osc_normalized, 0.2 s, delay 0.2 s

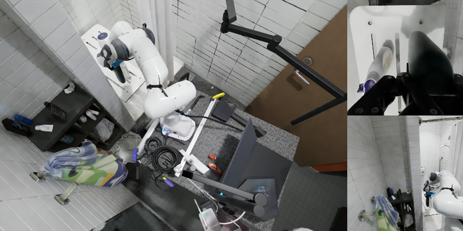R 624 -243 -25, 0 4 -100, 20 98 4, 44. Camera -177 304 1267, 15 -29 -94, -89 -46 0

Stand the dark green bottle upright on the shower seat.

[0.020, -0.008, -0.132, -0.006, 0.000, 0.011, 0.90]
